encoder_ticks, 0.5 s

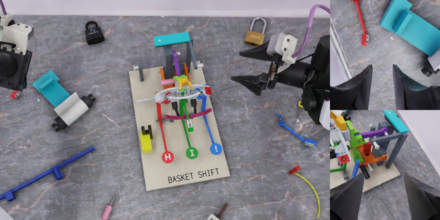R joints -2 99 60 20 -69 -32, 429 -165 211, 37 92 -11, 91 -33 24, 60. L joints 11 106 88 -42 3 27, 429 399 138, 49 4 -87, -23 -96 -17, 29. Camera 5 6 868, 42 1 -91, 0 -100 -1
2024,3176,2732,2271,1266,1679,60,2176,3259,3050,1567,2082,2350,29

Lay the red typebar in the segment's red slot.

2024,3176,2732,2271,1266,1679,60,2248,3427,3213,1445,2112,2305,30
